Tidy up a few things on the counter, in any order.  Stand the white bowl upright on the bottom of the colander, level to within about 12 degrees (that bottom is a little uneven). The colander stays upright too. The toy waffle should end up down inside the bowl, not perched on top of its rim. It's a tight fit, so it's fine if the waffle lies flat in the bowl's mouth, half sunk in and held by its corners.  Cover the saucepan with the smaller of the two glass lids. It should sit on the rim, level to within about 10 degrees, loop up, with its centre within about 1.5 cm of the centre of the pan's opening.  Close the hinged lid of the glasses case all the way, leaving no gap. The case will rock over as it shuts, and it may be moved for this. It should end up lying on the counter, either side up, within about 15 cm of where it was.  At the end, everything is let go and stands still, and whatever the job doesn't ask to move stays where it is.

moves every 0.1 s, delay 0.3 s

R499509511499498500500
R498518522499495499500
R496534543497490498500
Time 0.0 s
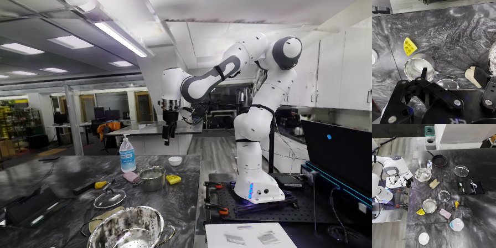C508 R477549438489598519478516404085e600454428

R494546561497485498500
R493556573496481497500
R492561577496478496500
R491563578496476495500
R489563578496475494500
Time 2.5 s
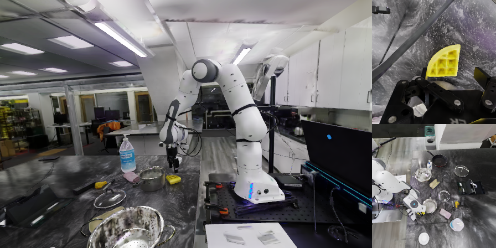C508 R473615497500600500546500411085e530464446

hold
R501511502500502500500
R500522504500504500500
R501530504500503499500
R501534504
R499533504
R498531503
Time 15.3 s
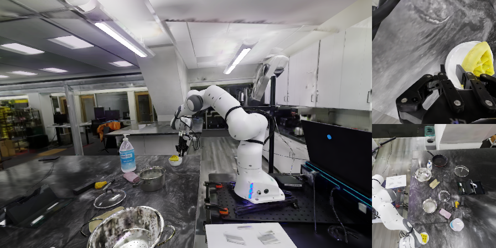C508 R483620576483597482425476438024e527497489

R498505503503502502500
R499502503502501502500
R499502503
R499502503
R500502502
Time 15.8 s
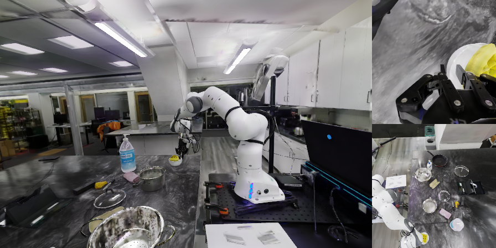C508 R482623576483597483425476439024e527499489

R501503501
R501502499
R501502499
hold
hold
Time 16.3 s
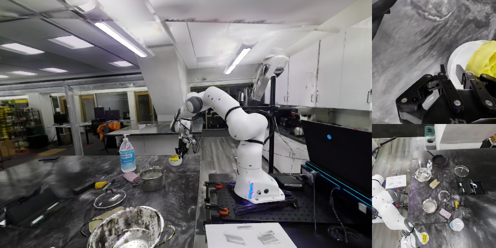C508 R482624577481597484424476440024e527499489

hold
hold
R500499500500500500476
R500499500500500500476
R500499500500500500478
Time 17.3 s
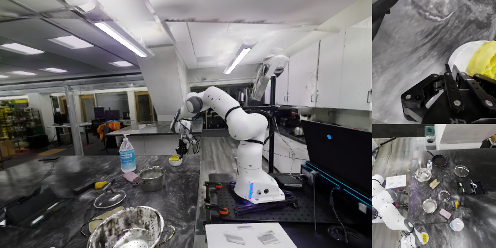C508 R482624576481597484425475439005e527499489

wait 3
R500485500
R500471500
R500445499
R500421498
R500405483
R499399469
R497419440497502500495
R496441416497502500495
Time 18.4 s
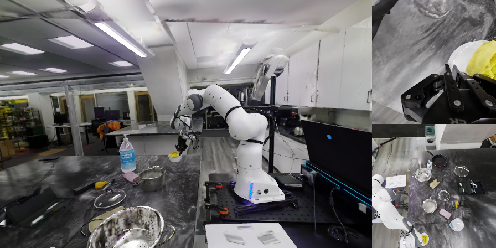C508 R480609579482597486426477437005e529492485

R495467398497501499495
R496483390
R497491390
R499492391
R499489393
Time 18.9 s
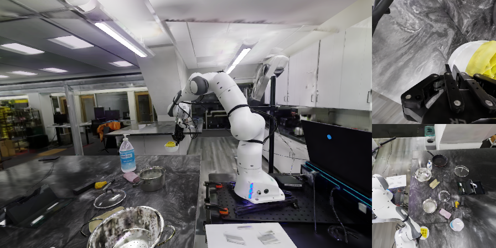C508 R475588556482597484426476437005e534472470

R498487395
R497485396
R496485398
R496485399500502502495
R495486401
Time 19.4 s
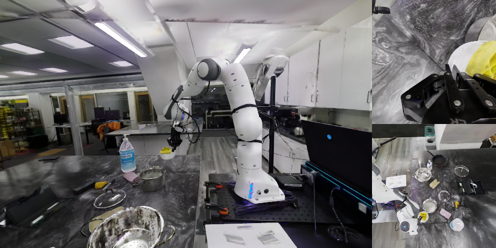C508 R472589522484597484426477437005e542460454

R495486403
R494486404501502502495
R493487405501502502494
R492487406501502502494
R492488407501502502494
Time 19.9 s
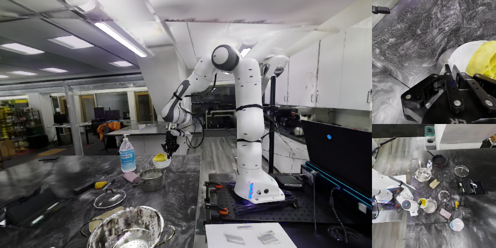C508 R468587481484597483427477436005e555452441

R492488409501502502494
R491489410501502502494
R490489410500503502494
R489489411500503502494
R488490410500503502494
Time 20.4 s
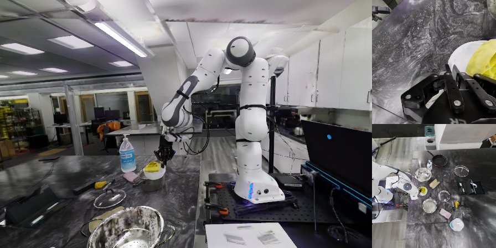C508 R464586444484597484428477435005e562450433

R486490410500503502494
R485491410500503502494
R483492411
R479494411
R478496420
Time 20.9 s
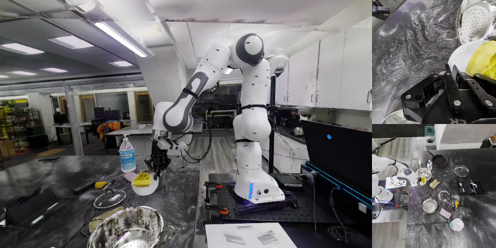C508 R462584409483597484428477434005e563450427

R477499427
R479507449498503500494
R481514467498502500494
R484513483
R486508491
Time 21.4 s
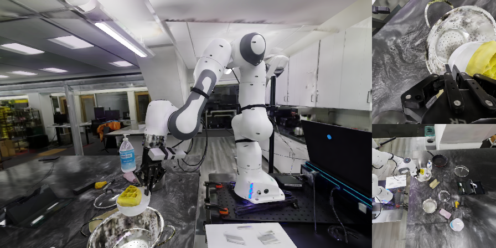C508 R459583380482597485428477434005e558451423

R488502494499503500494
R489497495499503500494
R489495496499503501495
R490495496
R492497497
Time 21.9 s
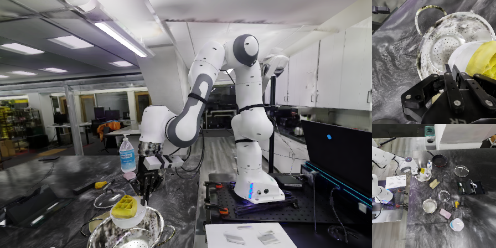C508 R458587377483597484428477434005e552452422

R495499498
R497501499
hold
hold
hold
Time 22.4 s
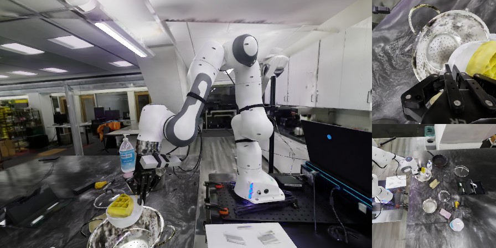C508 R455586376482597484427476436005e551453422

hold
hold
hold
hold
hold
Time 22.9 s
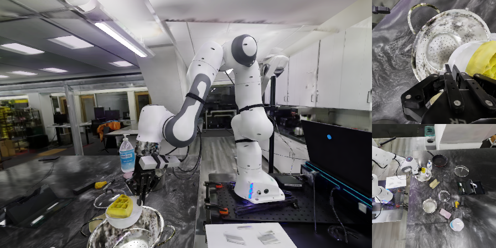C508 R455586376482597484427476436005e550453422

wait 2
R495507500506500494495
R488516499511500487495
R488529498510500487495
R487539496506501491495
R492548497502501494495
R497551498501500496495
R498549497
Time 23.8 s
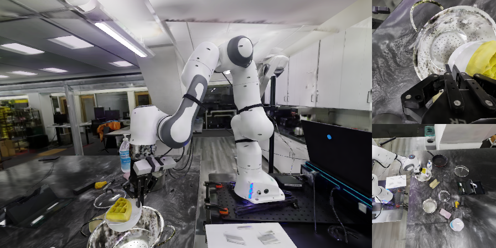C508 R453589376489599492426486434005e545455421

R497547497
R497541496
R497536496
R497529496
R497525497
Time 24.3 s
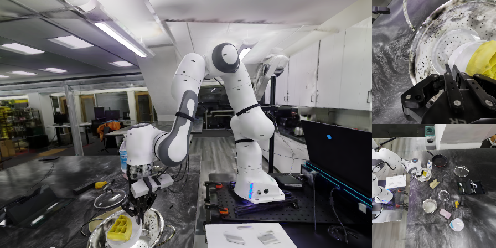C508 R453607376493600494425491434005e531462419

R498516497
R498510498
R499505498
R499502498
R499501498500500500515
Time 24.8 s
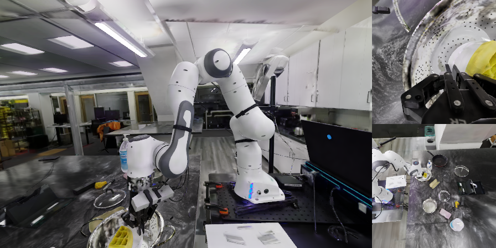C508 R452615376493600494425491434005e525466417

R500502498500500500515
R500502499500500500514
R502503500500500499506
R502503501
R502503501
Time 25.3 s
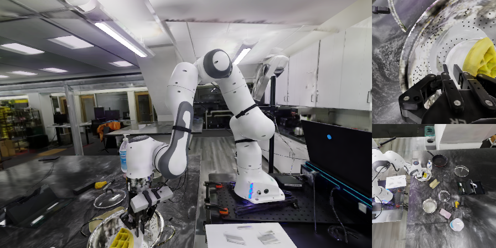C508 R451615375492600494425490434017e524467417

R502503501
R502502501
hold
hold
hold
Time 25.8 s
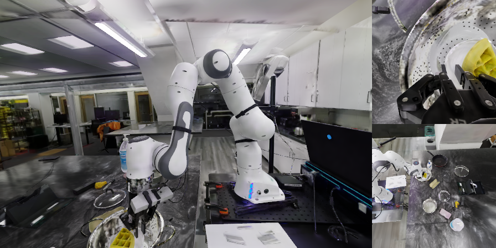C508 R452616375493600494425491434020e524467417

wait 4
R500488500
R500476500
R501458500
R502442500
R496428507
R490420515
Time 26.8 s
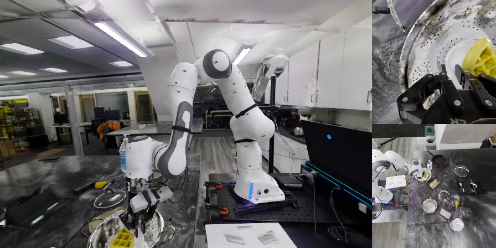C508 R451614375493600494425491435020e527465418

R470431532500500498507
R452446545500500496507
R438464554500501494511
R429478556500501492506
R429507550499501492510
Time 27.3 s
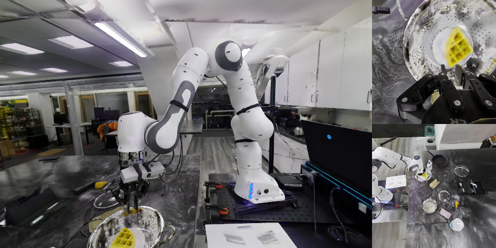C508 R444591380493600494424491436024e535459421

R431532543498500491505
R449556526498500492508
R464570513498500493500
R479562501499499495505
R487548496499498497500
